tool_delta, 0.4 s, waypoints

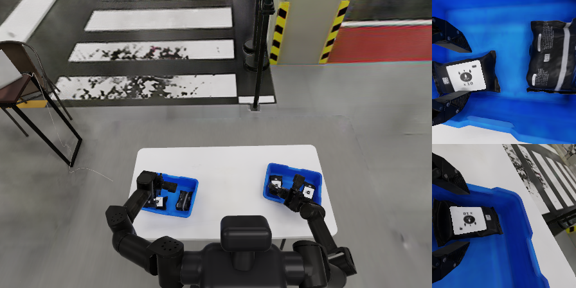R 315 1400 667, -19 71 67, 89 41 -18, 86. L -387 1415 595, -11 99 -9, -13 -10 -99, 73. Camera 1451, -2 82 57, 100 3 0

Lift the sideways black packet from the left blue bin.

R496488389506499446510 L497480494501500500499
